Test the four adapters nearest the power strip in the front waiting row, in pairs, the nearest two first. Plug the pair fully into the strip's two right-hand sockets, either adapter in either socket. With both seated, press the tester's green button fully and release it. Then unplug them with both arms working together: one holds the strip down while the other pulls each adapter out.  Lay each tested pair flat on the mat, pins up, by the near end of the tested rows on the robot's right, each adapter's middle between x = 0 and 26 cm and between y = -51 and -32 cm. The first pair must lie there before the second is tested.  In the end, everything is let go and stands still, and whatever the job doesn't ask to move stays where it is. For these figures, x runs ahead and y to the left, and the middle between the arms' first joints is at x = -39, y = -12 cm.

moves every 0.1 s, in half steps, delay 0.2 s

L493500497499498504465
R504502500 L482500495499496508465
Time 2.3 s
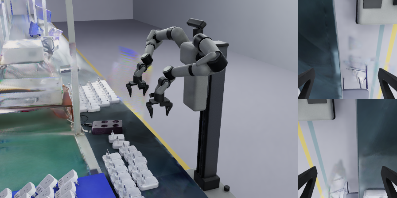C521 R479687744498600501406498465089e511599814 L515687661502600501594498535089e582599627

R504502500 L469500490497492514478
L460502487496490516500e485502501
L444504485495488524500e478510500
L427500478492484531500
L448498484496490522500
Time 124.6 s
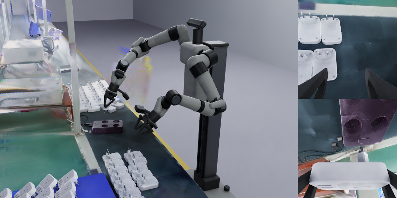C521 R435682687457589487510490401082e490607773 L485686606429569488471487595053e590664646

R493522497506500507490 L511526472492494488500
R498528499505500504490 L511528476494496489500
R501526498 L509520478495496492500
R501520498504500501490 L503508480495496496500
R498514499 L503508486
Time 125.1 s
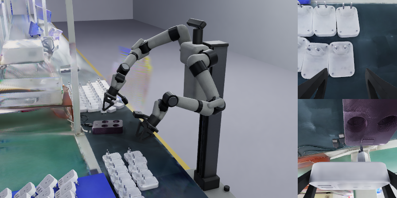C521 R433686686451587493511498401082e490609768 L488692600438576480466497594053e588662643

R501510498 L504510489
R503512499 L504514489
R502514501 L504514491
R500514500 L505514493
R501512498 L505512493e497508507
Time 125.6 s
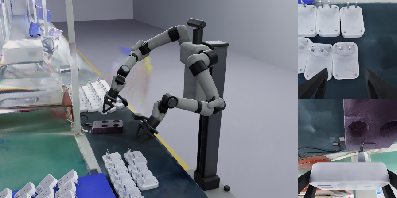C521 R432688686451587494511499401082e490610767 L487693598439576478465499594053e588661643

R501510498 L505512493e497508507
R501506496 L504510500
R501506498 L505506498
R501504498 L505506498
R501504498 L505506498
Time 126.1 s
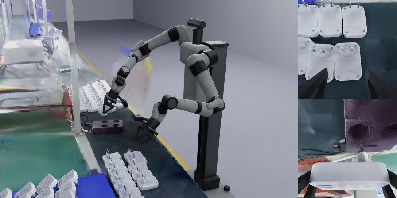C521 R432689687451587494511500401082e490611766 L487694597439575477465500594053e588662643

L505506498
L505506498
L503502499
hold
hold
hold
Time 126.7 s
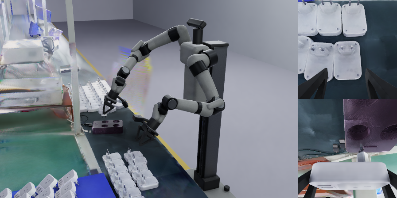C521 R432690686450587494511500401082e490611766 L487695597439576478465499594053e588662644

R506508502500500496490
R507516505
R509518505500498494490
R507514505500498494490
R503510503
R504510501
R505510498
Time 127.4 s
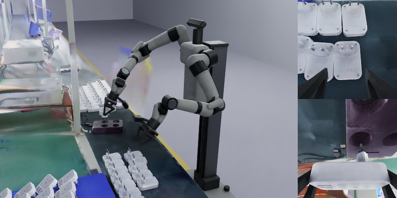C521 R433693687453588494511499401082e490612766 L487695597439576477465500594053e588662644

R505510498
R503512499
R502508501
R502504501
hold
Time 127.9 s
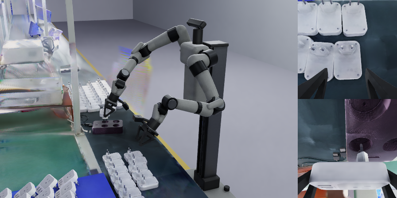C521 R434695687454588494511499401082e490614766 L488695597439576477465500594053e588662644

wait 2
R503506499
R503512499502498501490
R503518499
R503520499
R502520501
R502520501
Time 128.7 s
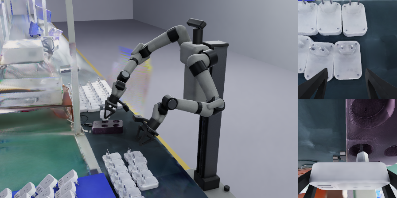C521 R434698687453588494512500401082e490615765 L488695597439576478465500594053e588662644

R502520505
R506518507
R504518506
R504518506
R502522505
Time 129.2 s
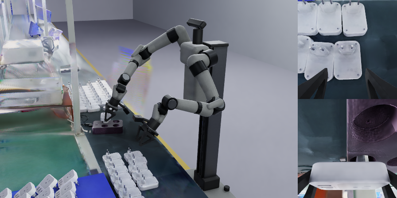C521 R434702687453588494512500401082e491617764 L488695597439576478465500594053e588662644

R505524504
R509522505
R508520507
R508524507
R507526509
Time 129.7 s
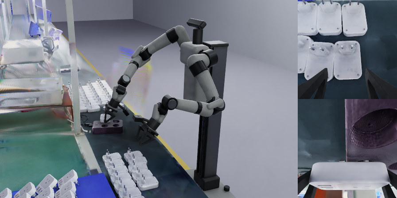C521 R434704687452588493512499401082e491619764 L488695597439576478465500594053e588662644

R507522509
R507526509
R500500500500500500490
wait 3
L491512496498498499500
L481522493
R502504501500500500514 L465538491500494500500
R502502501500500500509 L449536483499492502500
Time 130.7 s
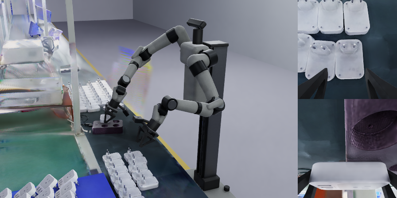C521 R434705687452588493512499401082e491619763 L488698596441577477464500593053e587662644

R502502501500500500509 L451532483497494503500
L459522484
R502500501 L470516484
R502498501 L476512491e474502505
R501480503 L482502497499500504460e484504509
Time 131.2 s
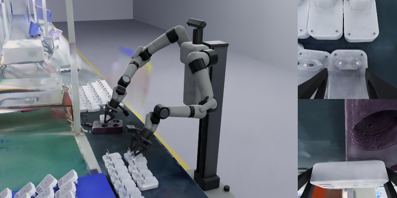C521 R434705687452587493512499401089e491619764 L480708593442578475460501592053e579662644

R499460502 L488500504501500503460
R497454501 L493498502501500503460
R494460504 L498502499500500500466
R499478504 L500502500500500500466
R499490504 L500502500500500500466
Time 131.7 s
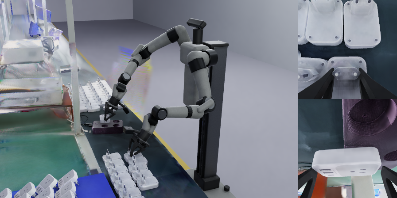C521 R434699686452587493513499401089e491616765 L477709592442577474460501592034e576662645

R502492505498500495500 L497490501
R505488508495502492500 L497480501
R513478511486504486500 L498454506501500503490
R518466509477504483500 L495430509502502505490
R520460514470504478500 L492426521503504514490
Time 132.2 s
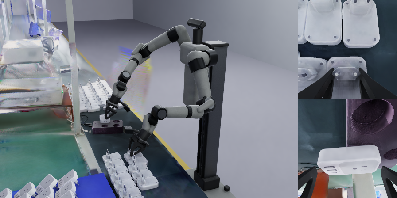C521 R436698688455589491512496401089e491614768 L477708594442578476461500592034e576662645

R521462519469504475500 L494442538508508518490
R520462520471504476500 L492460559515512523490
R523466517473504477500 L498480572521512523490
R518476513481504482500 L496486554514508518490
R518478513481504482500 L492480555514510520490
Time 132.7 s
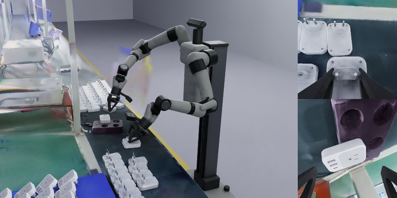C521 R442689689472591469506469405089e492611780 L475693602430570485467487594034e580664646

R524470509474502479500 L490468560517512528490
R514476508482502487500 L490470543511508521490
R512478513484504485500 L494480545512508520490
R522470509476502480500 L491472558516510525490
R519472507480502484500 L491472552513508522490
